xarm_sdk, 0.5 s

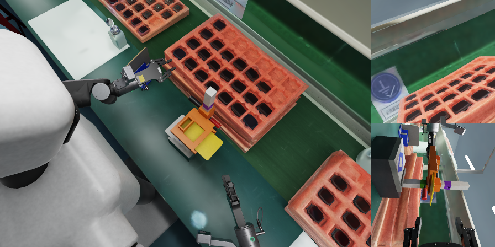R 278 -233 172, 43 90 9, -9 -5 99, 59. L 414 199 182, 97 -25 1, -22 -89 -39, 25. Camera 142 -195 851, 23 26 -94, 75 -66 0
right.set_servo_cartesian([277.7, -233.3, 172.1, 85.1, 3.5, 154.3])
right.set_gripper_position(716)
left.set_servo_cartesian([414.1, 198.9, 182.4, -89.0, -67.0, -105.1])
left.set_gripper_position(302)

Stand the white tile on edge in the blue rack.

right.set_servo_cartesian([274.9, -223.3, 177.3, 89.9, 0.0, 154.5])
right.set_gripper_position(721)
left.set_servo_cartesian([349.0, 149.7, 155.9, -81.0, -39.4, -130.0])
left.set_gripper_position(293)
